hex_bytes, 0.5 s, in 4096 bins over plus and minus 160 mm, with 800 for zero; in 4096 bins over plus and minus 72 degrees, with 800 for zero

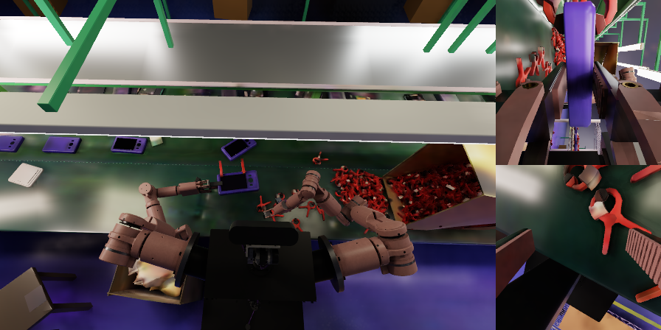R 120 1165 352, -34 94 2, 89 31 32, 80. L -138 1085 481, 99 0 15, -1 -100 1, 22. Camera 1253, 0 88 48, 100 0 0

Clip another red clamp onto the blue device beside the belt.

688A419026F08954C10127F47FA80A8007FE7F8FFF
